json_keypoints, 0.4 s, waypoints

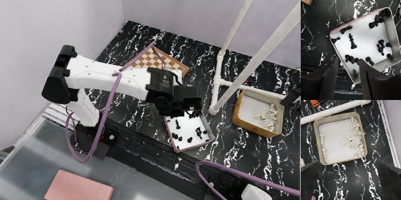R 292 -352 268, 79 -19 -58, -22 -98 2, 92. L 167 21 152, 56 -3 -83, 27 -94 21, 34. Camera -120 -10 712, 45 20 -87, 42 -91 1
{"right": {"points": [196.7, -329.2, 337.4, 303.7, -297.6, 266.4, 279.5, -406.4, 268.9]}, "left": {"points": [100.0, 24.0, 252.0, 174.2, -4.7, 158.1, 159.6, 46.3, 146.7]}}

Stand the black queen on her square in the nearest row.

{"left": {"points": [93.3, -88.0, 226.2, 149.7, -105.4, 118.4, 130.8, -55.5, 113.7]}}
